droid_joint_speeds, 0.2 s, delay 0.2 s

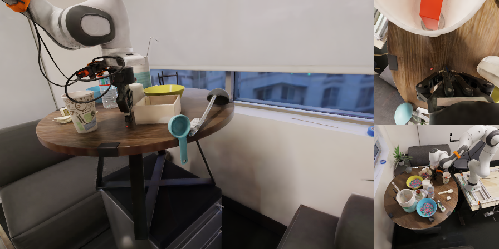R joints 15 -11 -24 -138 -5 128 44, 463 -66 15, 0 1 -100, 74 67 1, 6. Camera 95 -598 223, 73 57 -37, 60 -80 -6

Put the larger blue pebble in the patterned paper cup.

[0.01, -0.47, 0.15, 0.19, -0.07, -0.65, -0.02, 1.00]
